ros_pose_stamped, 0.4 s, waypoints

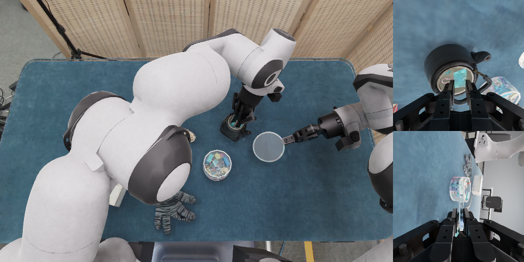R 435 -268 114, -35 86 -36, -14 33 93, 10. L 501 -100 74, -38 21 -90, -87 -42 27, 17. Camera 154 1 858, 35 4 -94, 12 -99 0
right_pose: {position: {x: 0.4345, y: -0.2684, z: 0.1138}, orientation: {x: 0.158, y: -0.810, z: -0.555, w: 0.108}}
right_gripper: {position: 0.0095}
left_pose: {position: {x: 0.5010, y: -0.1004, z: 0.0744}, orientation: {x: 0.811, y: -0.539, z: -0.224, w: 0.019}}
left_gripper: {position: 0.0172}

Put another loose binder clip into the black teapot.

right_pose: {position: {x: 0.4337, y: -0.2689, z: 0.1132}, orientation: {x: 0.155, y: -0.809, z: -0.556, w: 0.109}}
right_gripper: {position: 0.0000}
left_pose: {position: {x: 0.5008, y: -0.0982, z: 0.0734}, orientation: {x: 0.813, y: -0.539, z: -0.219, w: 0.008}}
left_gripper: {position: 0.0322}
